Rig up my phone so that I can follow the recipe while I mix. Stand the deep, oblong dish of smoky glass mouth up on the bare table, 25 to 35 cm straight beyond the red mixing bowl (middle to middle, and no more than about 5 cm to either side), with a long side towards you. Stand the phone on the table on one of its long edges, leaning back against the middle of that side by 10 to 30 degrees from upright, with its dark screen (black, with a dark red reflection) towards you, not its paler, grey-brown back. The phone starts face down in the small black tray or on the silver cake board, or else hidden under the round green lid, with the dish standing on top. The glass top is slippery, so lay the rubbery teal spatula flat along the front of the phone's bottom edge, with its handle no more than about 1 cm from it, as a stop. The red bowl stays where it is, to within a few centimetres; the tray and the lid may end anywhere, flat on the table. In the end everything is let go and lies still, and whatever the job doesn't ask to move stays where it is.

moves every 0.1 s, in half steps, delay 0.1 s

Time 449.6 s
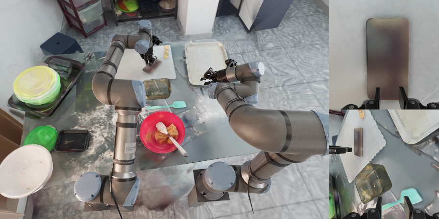C558 R550720433438571534562571466034 L468757501500600500583500444023

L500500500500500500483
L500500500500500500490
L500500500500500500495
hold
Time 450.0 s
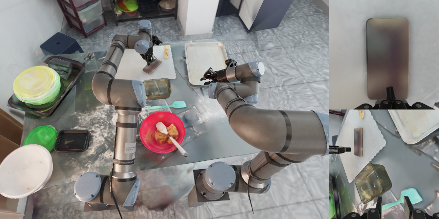C558 R550720433438571534562571466034 L468757501500600500583500444000

hold
L500500500500500500540
L500500500500500500540
L500500500500500500540
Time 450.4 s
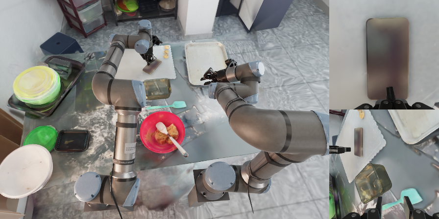C558 R550720433438571534562571466034 L468757501500600500583500444000

L500500500500500500540
L500500500500500500540
L500500500500500500540
L500500500500500500540
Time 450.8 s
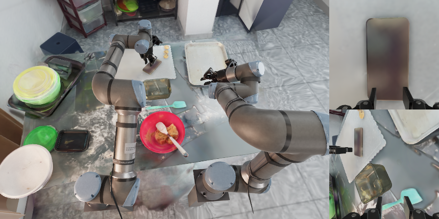C558 R550720433438571534562571466034 L468757501500600500583500444040

L500500500500500500540
L500500500500500500534
L500500500500500500519
L500500500500500500507
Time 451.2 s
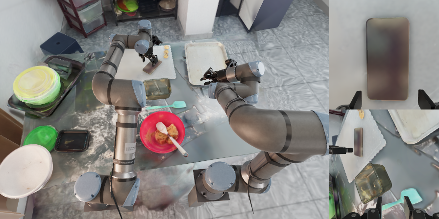C558 R550720433438571534562571466034 L468757501500600500583500444079

L500500500500500500505
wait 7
L500510500
L500518500
L500540500
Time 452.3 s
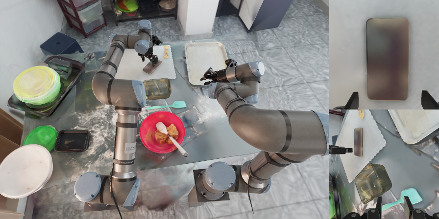C558 R550720433438571534562571466034 L468757501500600500583500444086

L500562500
L500568500
L500568500
L500562498
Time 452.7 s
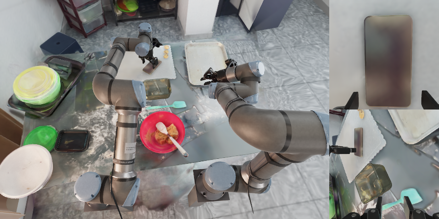C558 R550720433438571534562571466034 L468761501500600500583500444086

L500554498
L500546498
L500540500
L500530500
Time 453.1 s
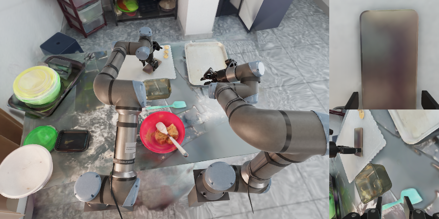C558 R550720433438571534562571466034 L468769501500600500583500444086

L500520500
L500512500
L500508500
L500504500
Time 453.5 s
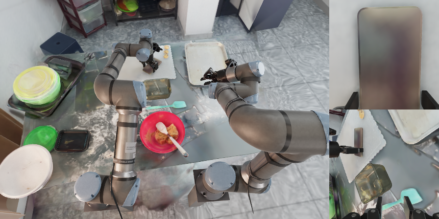C558 R550720433438571534562571466034 L468772501500600500583500444086

hold
hold
hold
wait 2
L500500500500500500460
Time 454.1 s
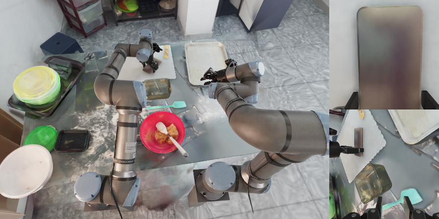C558 R550720433438571534562571466034 L468772501500600500583500444086

L500500500500500500460
L500500500500500500460
hold
L499496496500500500460
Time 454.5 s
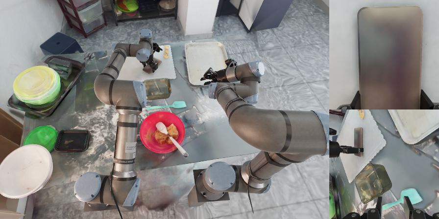C558 R550720433438571534562571466034 L468772501500600500583500444077

L499496498500500500460
L499496498500500500460
L499496498
L500496498
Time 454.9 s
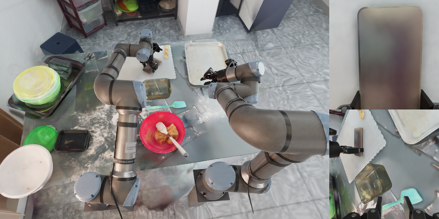C558 R550720433438571534562571466034 L468772501500600500583500444077

L500496498
hold
L500496500
L500494502
L500488502
L500480502
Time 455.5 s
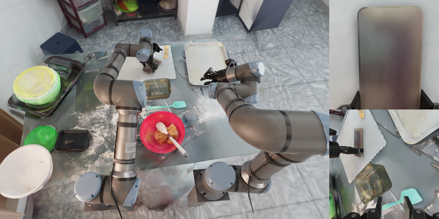C558 R550720433438571534562571466034 L468771500500600500583500444077

L500462502
L500446502
L500426502
L500410502
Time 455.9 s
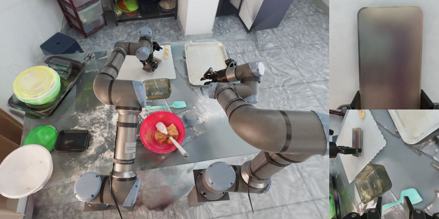C558 R550720433438571534562571466034 L468768500500600500583500444077

L500416502
L500426502
L500450502
L500470502
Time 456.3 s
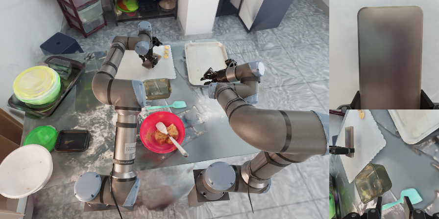C558 R550720433438571534562571466034 L468758501500600500583500444077

L500484502
L500492502
hold
hold
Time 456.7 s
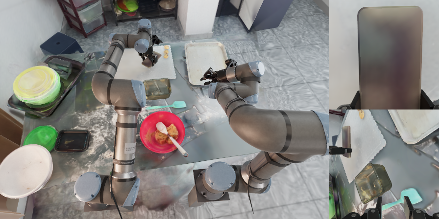C558 R550720433438571534562571466034 L468755501500600500583500444077

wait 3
R488498497 L495500488499500498490
R477496494 L491498477497500495490
R441494490 L479490443493498488490
R409490484 L467482416488498481490
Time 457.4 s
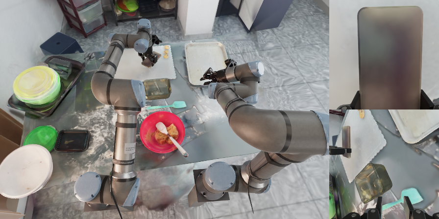C558 R549719433438571534562571466034 L467755500501600499583499444077

R364486475 L451472373482496473490
R329482468 L438464341478496464490
R303478464 L428458315475494459490
R287476460 L422454299472494456490
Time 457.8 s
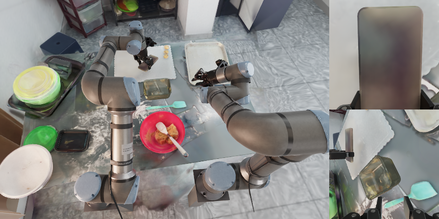C558 R534718431438571534562570466034 L462752487511599493583487446077

R278474458 L420452291472494454490
R274474457 L419452284471494452490
R272474456 L419452284471494452490
R270474456 L419450284471494452490
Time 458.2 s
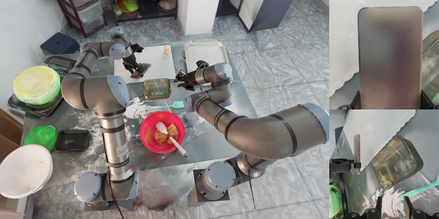C558 R512716427438571534562570466034 L453747466527595483580468450077

R270474456 L419450284471492452490
R270474456 L421450287471492452490
R276486463 L429454305474494456490
R283498471 L434458323477494459490
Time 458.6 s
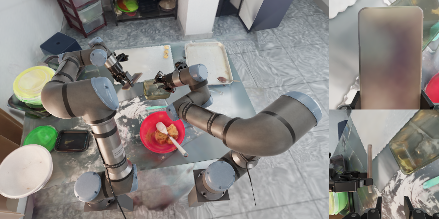C558 R481712421438571534562570466034 L441740437548583472572444458077

R311522488 L450468362483496469490
R337544503 L462474394485496476490
R380550512 L477484433491498485490
R412550515 L487490460494498490490
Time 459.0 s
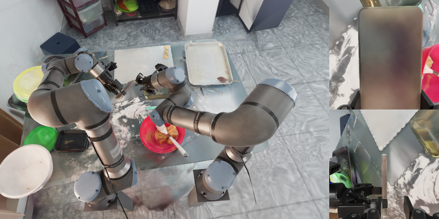C558 R457714420438571534562571466034 L435735419559573467564432464077

R445536513 L495494478497498495490
R467524508 L499498489
R482514506 L499500494
R491506502 L501500496
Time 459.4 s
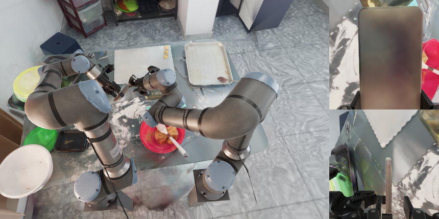C558 R449719421438571534562571466034 L433735415562571466562430466077

R496504501
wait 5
R495504503
R488510505
R474524514
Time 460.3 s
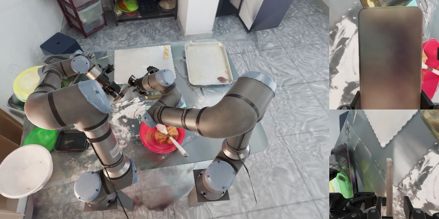C558 R448720421438571534562571466034 L433735415562571466562429466077

R462538521
R455544524
R455548524
R460542521
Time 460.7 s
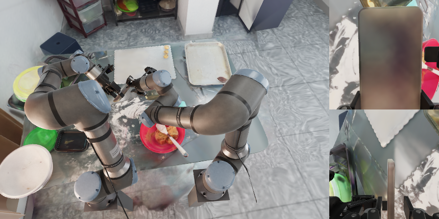C558 R444724423438571534562571466034 L433735415562571466562429466077

R467536519
R476526513
R485516509
R493510504500500500466
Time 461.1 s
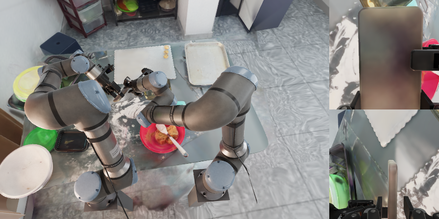C558 R440728426438571534562571466034 L433734415562571466562429466077

R495506503500500500466
R498504501500500500466
hold
R500500500500500500477
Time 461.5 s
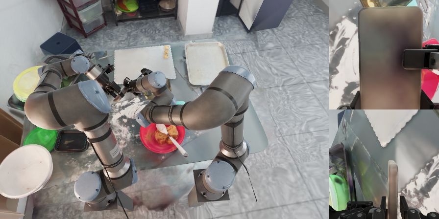C558 R439729426438571534562571466018 L433734415562571466562429466077

R500500500500500500487
R500500500500500500487 L500500500500500500514
R500500500500500500487 L498498500500500500510
L498498500500500500510
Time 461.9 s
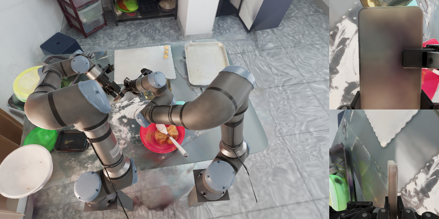C558 R439729426438571534562571466013 L433735415562571466562429466077

L498498500500500500510
L493492504500500500509
L486486507
R510500500497506497490 L469466517
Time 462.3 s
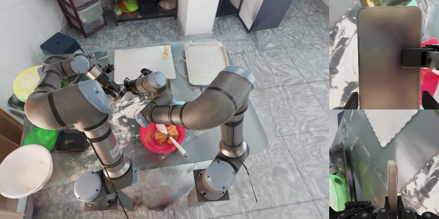C558 R439729426438571534562571466013 L433734415562571466562429466087

R520502501493510494490 L453450525
R549504500481526487490 L424428531
R574504500472538481490 L403412534
R613508501457558473490 L394412528
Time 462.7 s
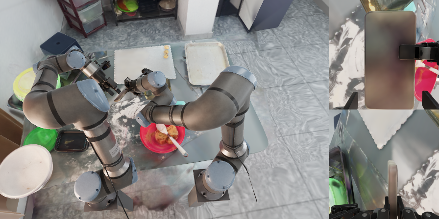C558 R442730426441574534562568461013 L428729418562571466562429466087

R642510502447572464490 L392416521
R666510502438584458490 L410434515
R681510501433592455490 L428450509
R688510499431594452490 L453468505
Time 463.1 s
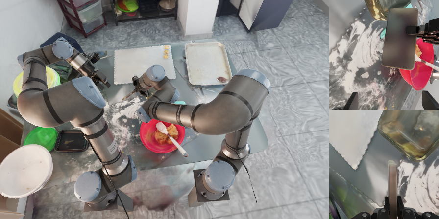C558 R457732427462587530555548432013 L416719421562571466562429466087

R688508497431594452490 L470482503
R668520496438584458490 L485490502
R647530495447574462490 L492496500
R608558496462556472490 L496498501
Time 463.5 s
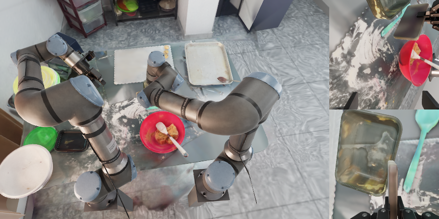C558 R478734427488598513530516406013 L412715421562571466562429466087

R575584498474538481490
R546584499484524490490
R525578500491512494490
R515556499495506497490
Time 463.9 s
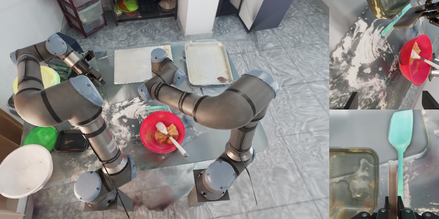C558 R489742427499600502513502401013 L411715421562571466562429466087

R509536498
R504520499
R504510499
R502506499
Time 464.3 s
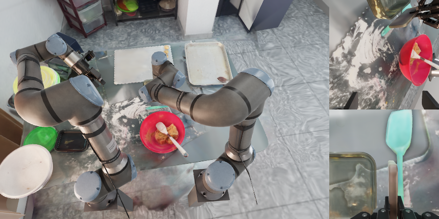C558 R490747426500600500511500401013 L411715421562571466562429466087

R502504499
hold
hold
hold
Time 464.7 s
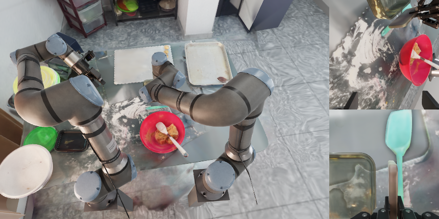C558 R490747426500600500511500401013 L411715421562571466562429466087

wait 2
R500508500
R500518502
R500538502
R500554502
R500554498496500501490
R501548496492500500490
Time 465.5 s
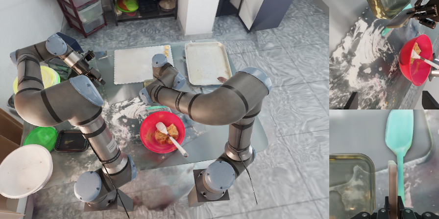C558 R490751426500600500511500401013 L411715421562571466562429466087

R501534496492500500490
R501520496
R498510500496500499514
R498506500498500500509
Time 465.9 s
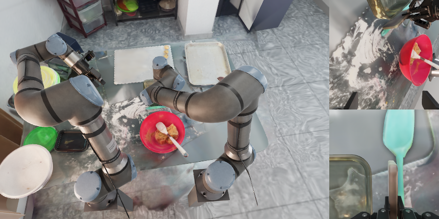C558 R490756426500600497511497401013 L411715421562571466562429466087

R498500501506500499509
R498496501514500501509
R500488502532500504506
R500480500546500505500
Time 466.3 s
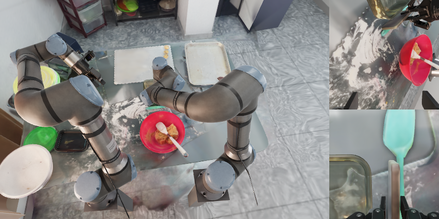C558 R490757426500600498511498401023 L411715421562571466562429466087

R500474500556500506500
R500472500560500507500
R497476512548500506500
R497480522534500504500
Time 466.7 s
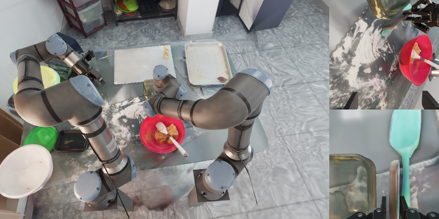C558 R490755426498598519511519402022 L411715421562571466562429466087

R496486532520500503500
R495490538512500503500
R495472538
R495452538
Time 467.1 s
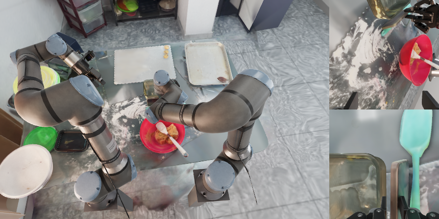C558 R490753429497595530510530405022 L411715421562571466562429466087

R497410538502500500540
R497374538500500500540
R496352534500500500540
R497344528500500500540
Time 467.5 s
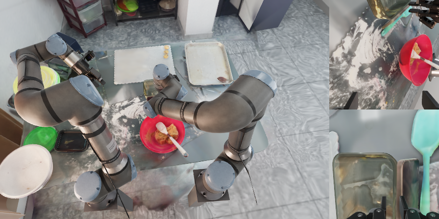C558 R489744434497595530510531405028 L411715421562571466562429466087

R499366520500500500540
R501390515500500500540
R500426508500500500526
R501454504502500500526
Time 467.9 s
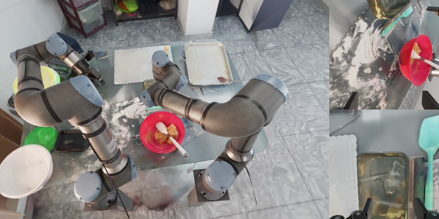C558 R489728437497595530510530405066 L411715421562571466562429466087

R500474502502500500518
R500484502502500500505
R500490502
R500492502
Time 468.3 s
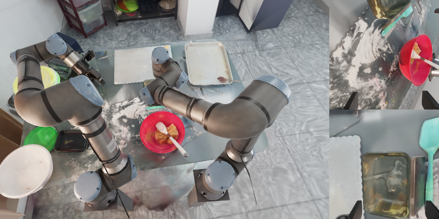C558 R489725437497595530510530405087 L411715421562571466562429466087

R500494500
hold
hold
hold
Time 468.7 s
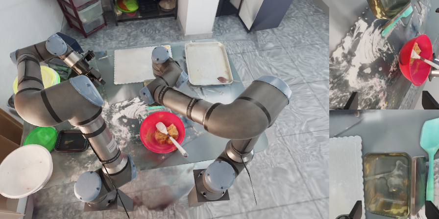C558 R489724437497595531510531405087 L411715421562571466562429466087

hold
hold
hold
hold
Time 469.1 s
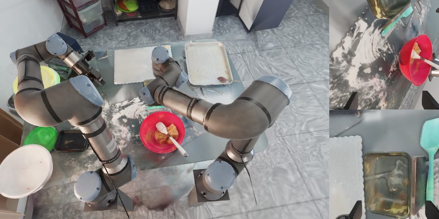C558 R489724437497595531510531405087 L411715421562571466562429466087

hold
hold
hold
hold
